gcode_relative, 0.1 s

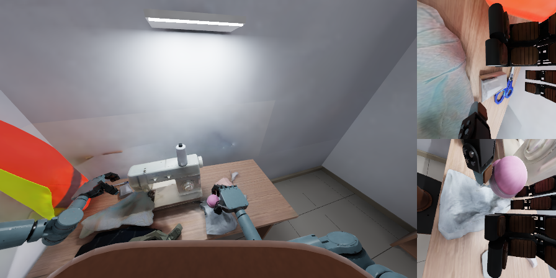R 378 -40 101, -6 34 -94, -99 12 11, 58, tips -70 -69 111, -90 -145 119, -62 -146 116, -14 -82 62, 5 -92 52. L 469 561 92, 8 -36 -93, 76 63 -18, 98, tips -77 62 115, -98 172 112, -73 184 109, -12 82 59, 8 92 54. Base. Camera 54 0 711, 84 0 -55, 0 -100 -1

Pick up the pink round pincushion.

T1 G91 G1 X-2.8 Y5.2 Z0.1 A0.3 B-0.1 C0.0 S55.8
T2 G91 G1 X0.0 Y0.0 Z0.0 A0.0 B0.0 C0.0 S99.9
